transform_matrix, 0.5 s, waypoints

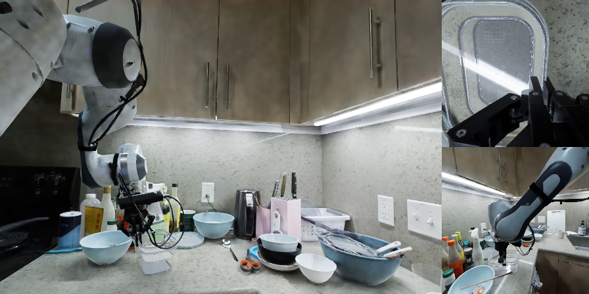R 600 248 96, 11 -10 -99, -81 57 -15, 8. Camera -21 -305 388, 93 37 7, 37 -93 3
matrix: -0.582 -0.806 0.106 0.600 -0.813 0.574 -0.103 0.248 0.022 -0.146 -0.989 0.096; gripper: 0.008

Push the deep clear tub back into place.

matrix: -0.580 -0.808 0.107 0.602 -0.815 0.571 -0.101 0.249 0.021 -0.146 -0.989 0.086; gripper: 0.000
